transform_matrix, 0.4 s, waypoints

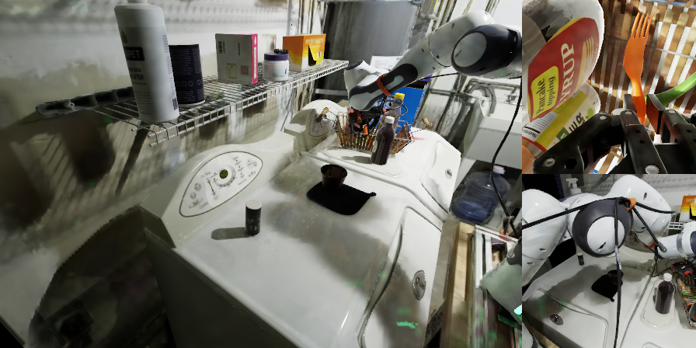R 536 -526 53, -26 -37 -89, 85 35 -39, 15. Camera 287 661 505, 49 -69 -53, -80 -59 3
matrix: -0.462 0.850 -0.255 0.536 0.858 0.355 -0.371 -0.526 -0.224 -0.390 -0.893 0.053; gripper: 0.015

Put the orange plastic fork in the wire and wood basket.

matrix: -0.461 0.850 -0.256 0.536 0.858 0.354 -0.371 -0.526 -0.224 -0.391 -0.893 0.053; gripper: 0.031
